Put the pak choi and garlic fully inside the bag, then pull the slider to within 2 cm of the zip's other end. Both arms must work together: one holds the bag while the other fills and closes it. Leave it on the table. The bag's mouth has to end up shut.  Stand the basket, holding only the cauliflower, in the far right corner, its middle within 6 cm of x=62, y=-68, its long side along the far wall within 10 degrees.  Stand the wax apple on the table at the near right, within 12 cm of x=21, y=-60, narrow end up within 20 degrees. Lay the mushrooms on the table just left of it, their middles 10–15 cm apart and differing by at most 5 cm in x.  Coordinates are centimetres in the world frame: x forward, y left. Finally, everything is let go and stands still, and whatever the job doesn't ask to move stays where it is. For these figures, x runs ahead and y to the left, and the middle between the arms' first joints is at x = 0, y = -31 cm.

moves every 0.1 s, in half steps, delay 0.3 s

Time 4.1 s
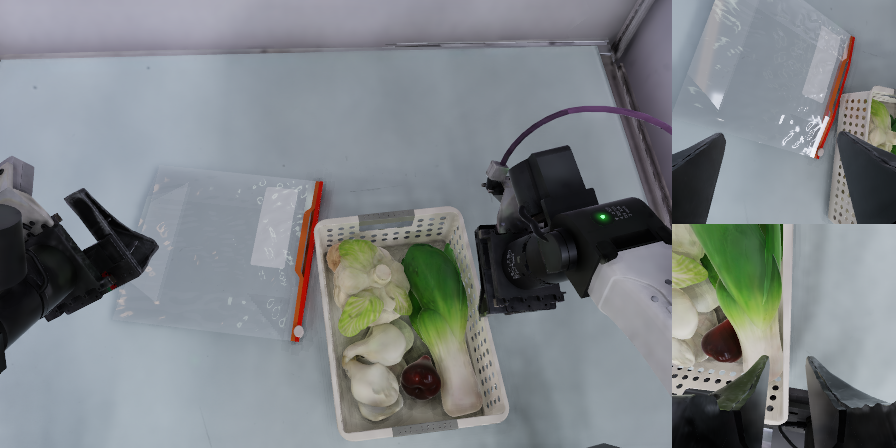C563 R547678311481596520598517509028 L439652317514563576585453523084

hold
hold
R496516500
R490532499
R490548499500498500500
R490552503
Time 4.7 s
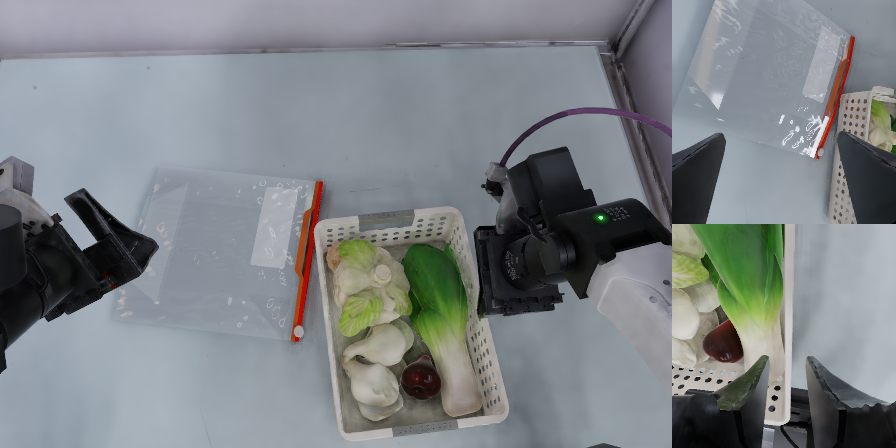C563 R547678311481596520598518509028 L439652317514563576585453523084

R494546510
R495538514506500502500
R495522516508500502500
R497508514508500502500
R497500512506500502472
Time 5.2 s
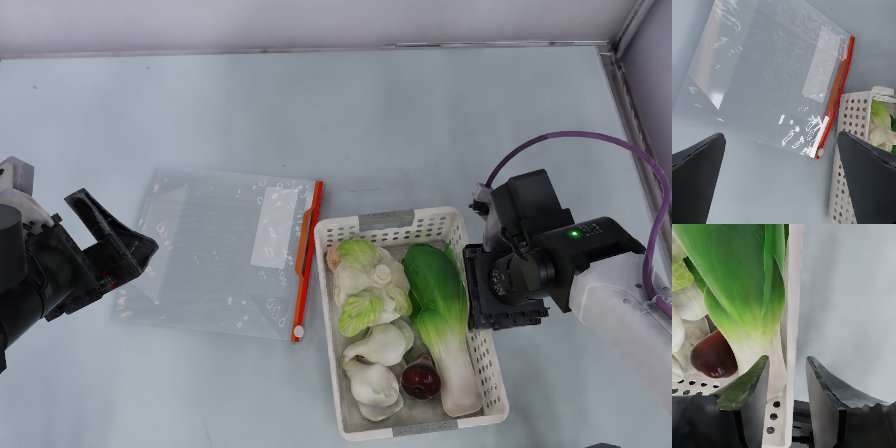C563 R546688309481597517598517509028 L439652317514563576585453523084

R500496508504500502472
R500496506502500500483
R500496504502500500495
R500496504502500500495
R500496504502500500495
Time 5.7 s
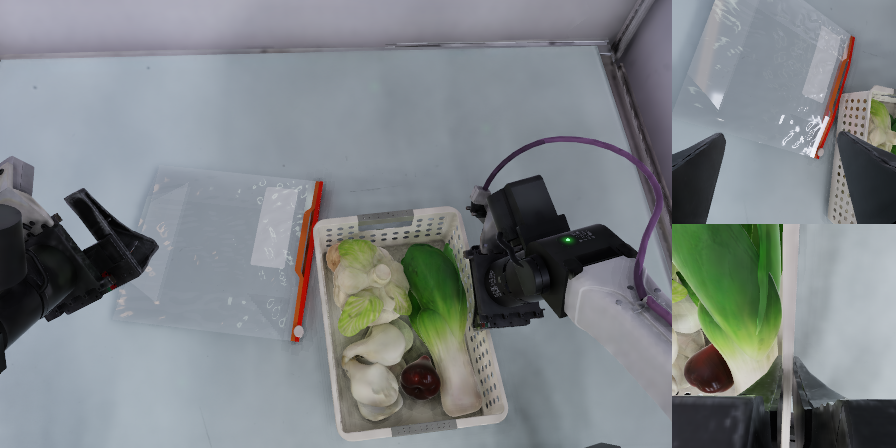C563 R546690310481596519598517510006 L439652317514563576585453523084

R500496504
R500496504
R500496504
R500496504
R500496504
R500496504
R500496504
R500498504
R498498504
R498498504
R498498504
R500498504
R500496504
R523494515
R545490528
R577488554
R594486573502500502495
R592488589
R581490594500492506495
R571492600500490506495
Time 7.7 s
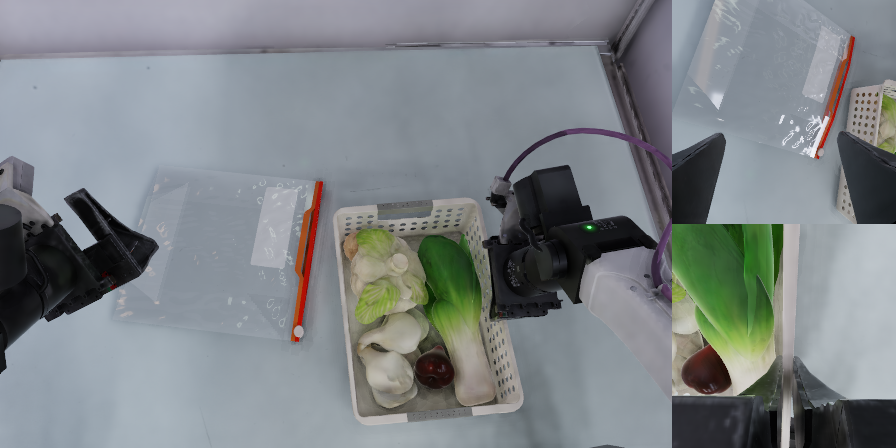C563 R556690317484596521599515505006 L439652317514563576585453523084

R569492600500492508495
R571492598500494508495
R573492596497496510495
R571494594497496510495
R569494592495496510495
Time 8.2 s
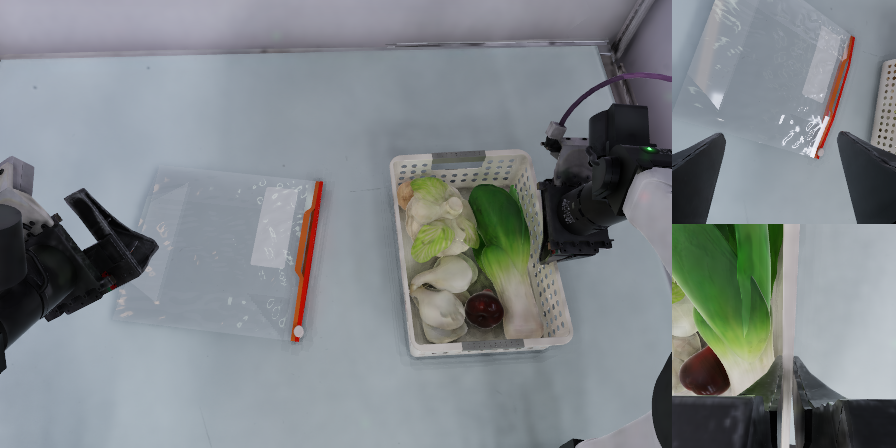C563 R575690338486596522599514503006 L439652317514563576585453523084

R566496587495496510495
R566496585495498512495
R551502565493498512495
R538504544493496512495
R511504511491496512495
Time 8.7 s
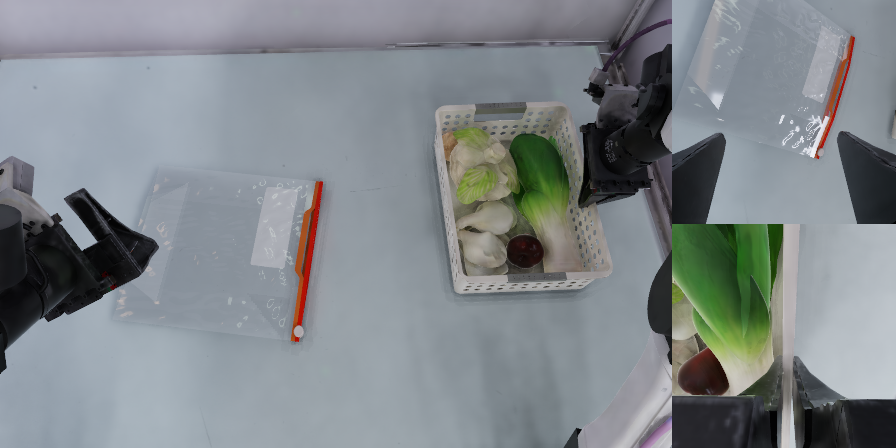C563 R593690361487596524599513502006 L439652317514563576585453523084

R494502492491494512495
R487502481491496512519
R487502479492496510519
R487502479492496510517
R489504481492498510500
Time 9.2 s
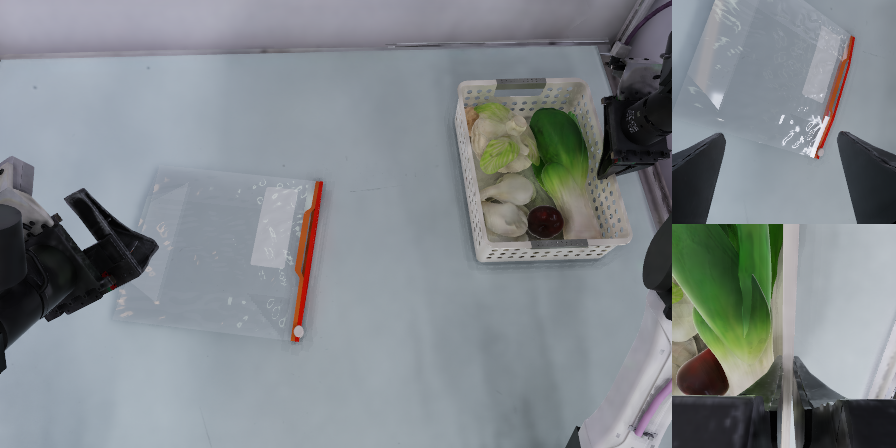C563 R599690369486596525599514502006 L439652317514563576585453523084

R491502484494498508500
R495504490496498506500
R498506492
R500506496
R500506500
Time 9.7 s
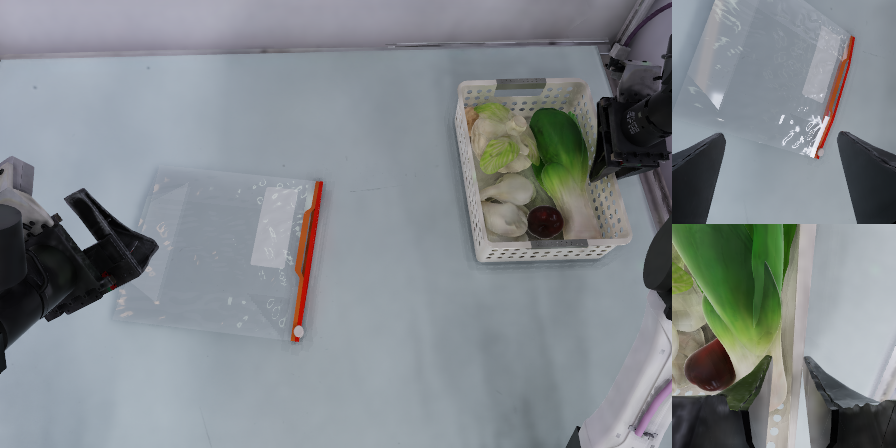C563 R597690367482596522598518503023 L439652317514563576585453523084

R500504502
hold
hold
hold
hold
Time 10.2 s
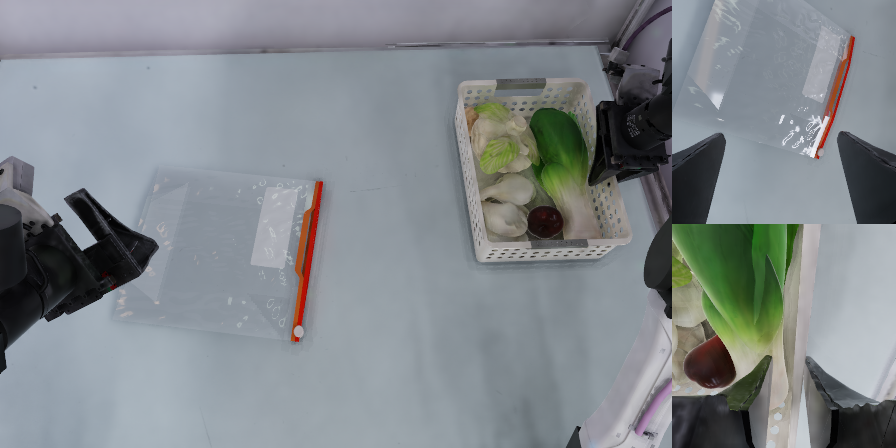C563 R597691367481596521598519503023 L439652317514563576585453523084

R500474502
R502448502
R490418499500504498500
R476404491496508496500
R429440470488522493519
R388478456483534487519
R357504447481544483529
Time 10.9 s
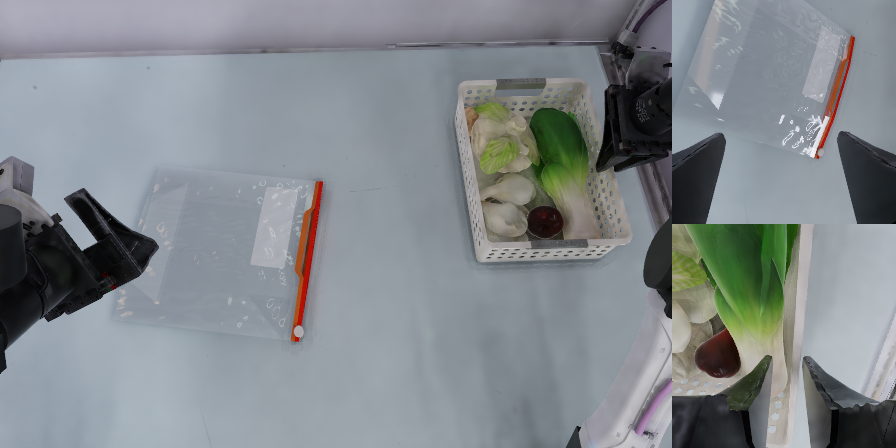C563 R598680370482595526598518503023 L439652317514563576585453523084

R352500456489550477516
R395488479501550476517
R434486489505548476507
R480488497507538482505
R506490496507528486500
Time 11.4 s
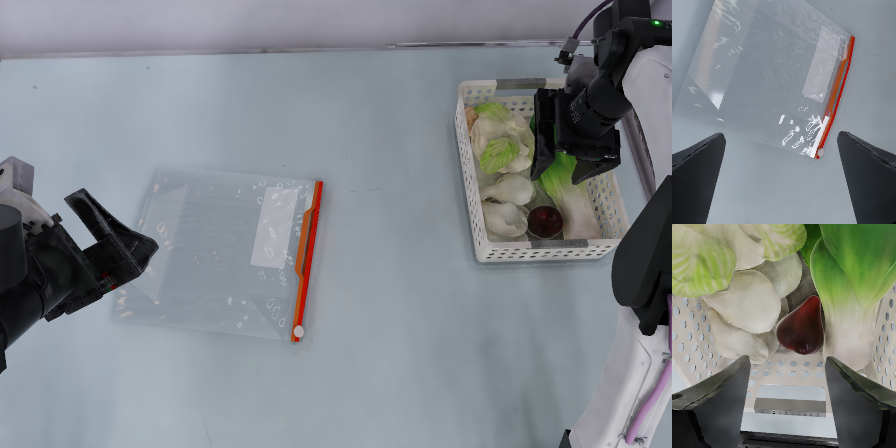C563 R570681361490599513599511488058 L439652317514563576585453523084

R514488497507520488500
R514488495506514490500
R514486495506510490500
R512486495506508490500
R510484497506506492500
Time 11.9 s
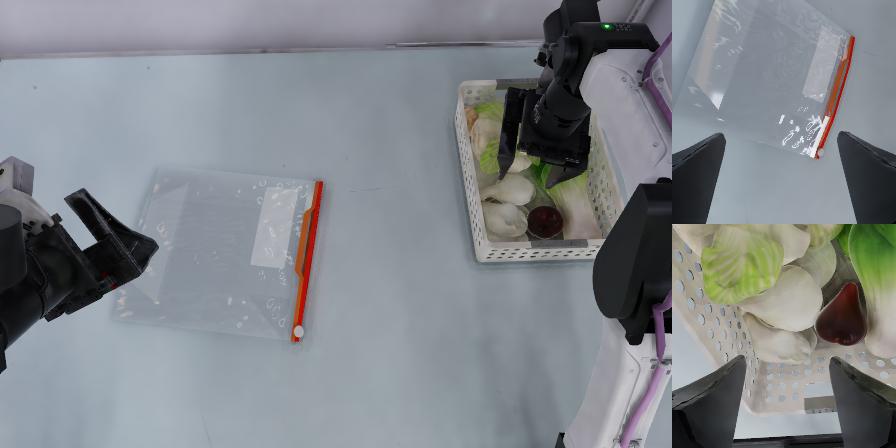C563 R566681362497599514596507475063 L439652317514563576585453523084

R508486500506504494500
R504494502
hold
R498508500
R498508498
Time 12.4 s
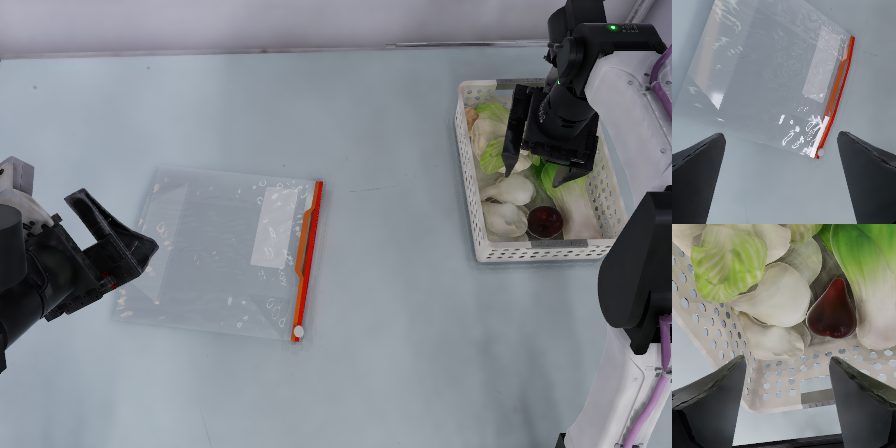C563 R568678362501598518596504471063 L439652317514563576585453523084

R498506498
R500506498
R500506500
R500506500
R498506500
R498506500
R497526512496500502500
R495546526492502504500
R494566534492502504500
R494572542494504504500
R494560536
R496546536506502502500
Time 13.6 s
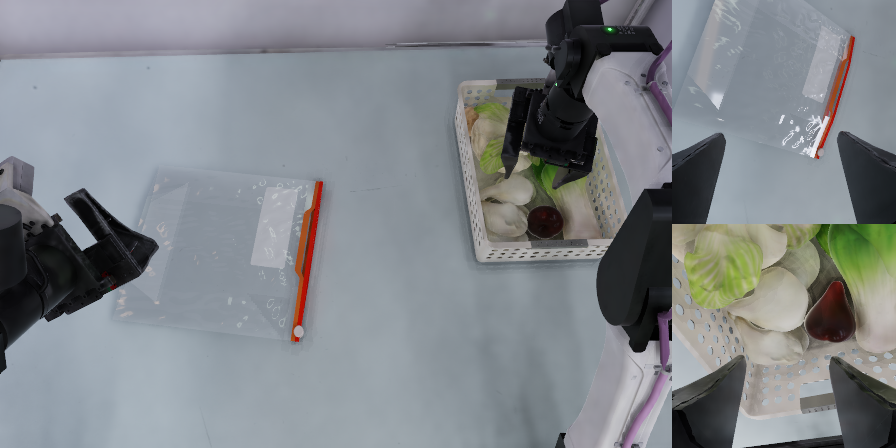C563 R568684363502599514596503471063 L439652317514563576585453523084

R496538534508502502500
R497542526506502502500
R497540514
R498532506
R498520504498502504495
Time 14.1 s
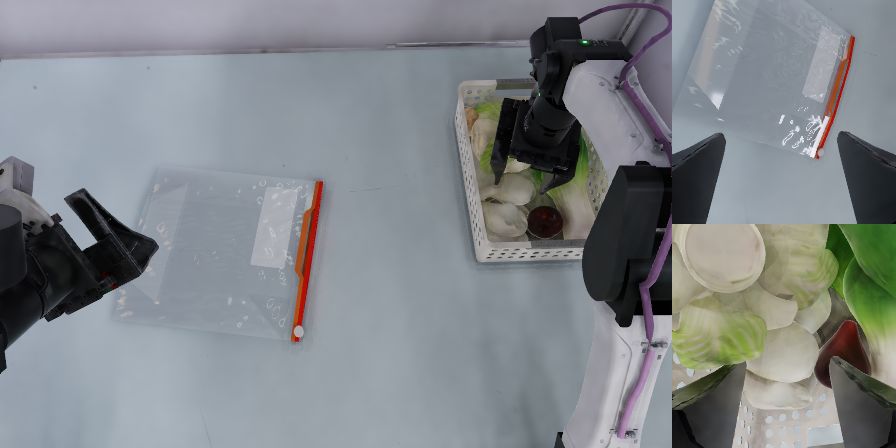C563 R568694368502599515595503470063 L439652317514563576585453523084

R496516500498500502495
R496516500498500502490
R496514500498500502490
R496512498496502502490
R496510498496500502490
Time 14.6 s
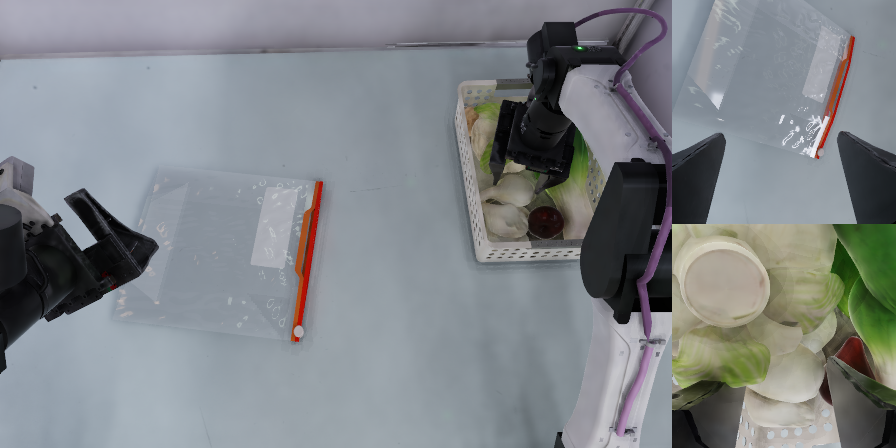C563 R568696368502599515595503470057 L439652317514563576585453523084

R496506498498500502490
R498506498498500502490
R498506496498500502490
R498504498498500502490
R498504498498500502495
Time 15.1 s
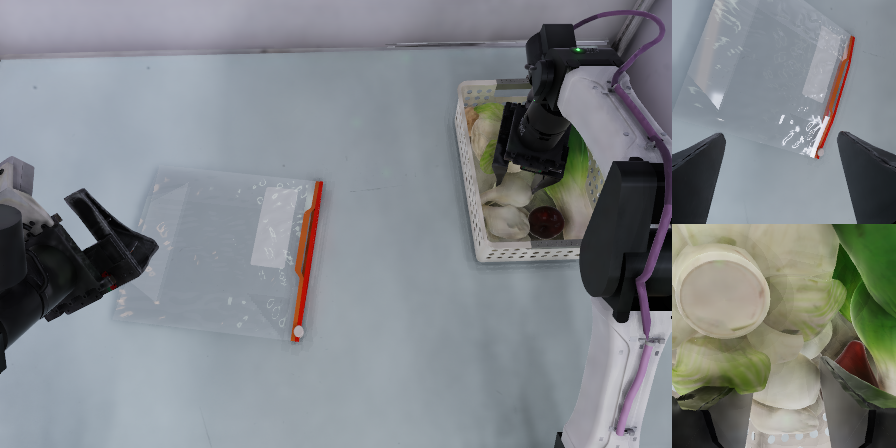C563 R568697368502599515595503470046 L439652317514563576585453523084

R498504498498500502495
R498504498498500502495
R498504498498500502505
R498504498
R498504498
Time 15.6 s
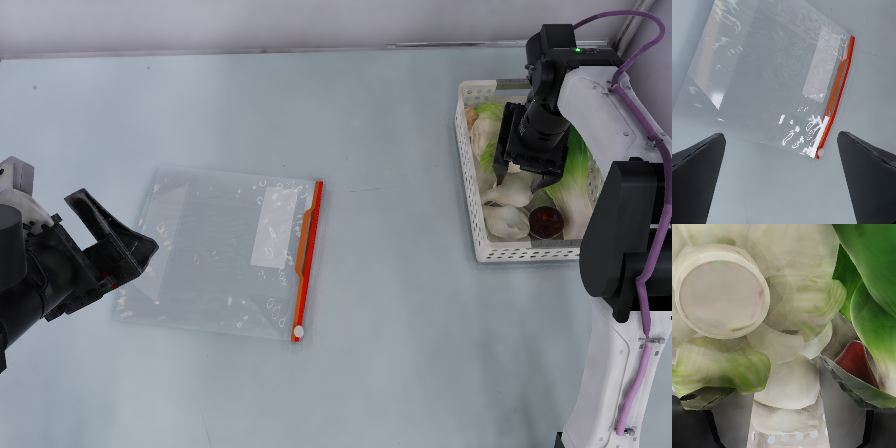C563 R568697368501599515595503469046 L439652317514563576585453523084

R498504498
R498504498
R498504498
R498504498
R498504498
R498504498
R498504498
R498504496
R498504498
R498486498
R498468498
R498446498
R498424500504500500500
R502390504512502497500
R504360508522504493500
R505340510529506489500
R508322508535506488500
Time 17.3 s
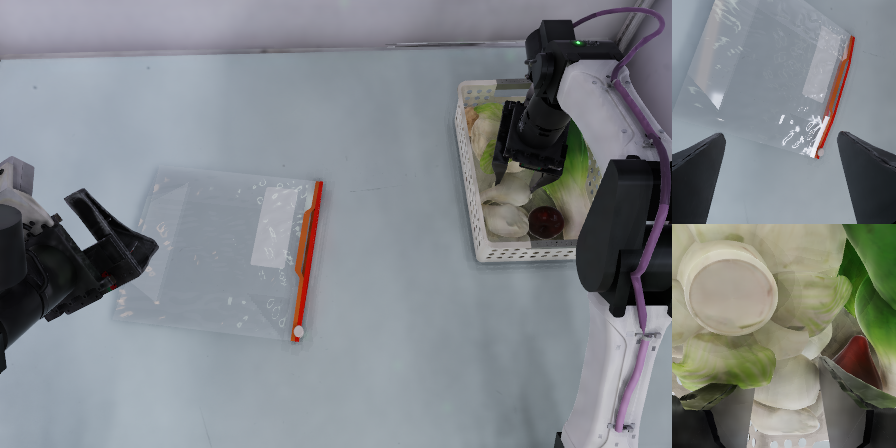C563 R567694368500599511595504469046 L439652317514563576585453523084

R510326508537506488500
R510340506535504488500
R512376501527504487500
R512408497521504487500
R497428474515500489500
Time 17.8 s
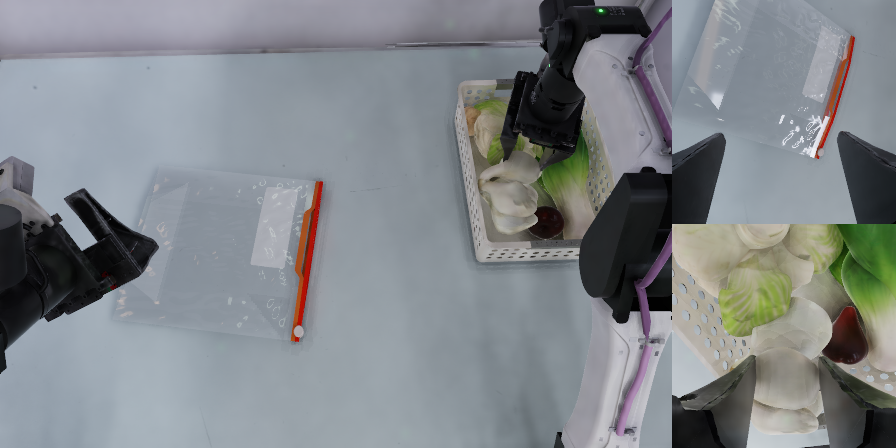C563 R567677370500598520594506467046 L439652317514563576585453523084

R480432455512494491500
R448434413510488491500
R423432390510482493500
R408434375512480495500
R404436379514480497500
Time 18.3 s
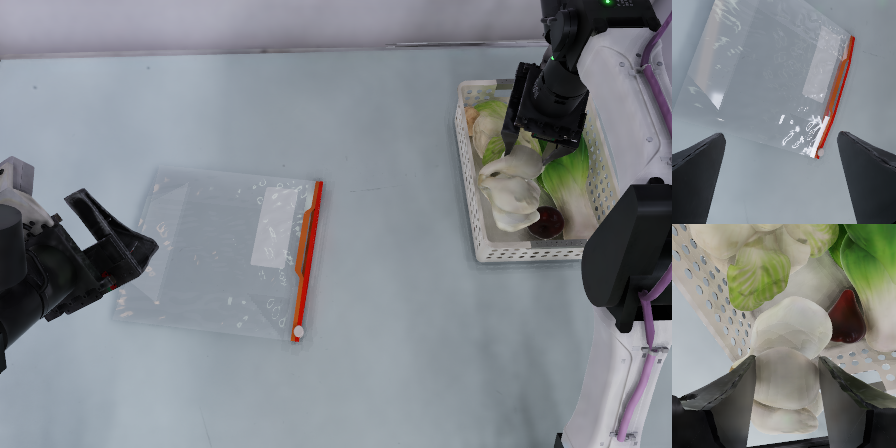C563 R563675364501599517595504469046 L439652317514563576585453523084

R408448379514482497500
R410458377512482499500
R410472377510484499500
R412480377508484500500
R435518409510492501500
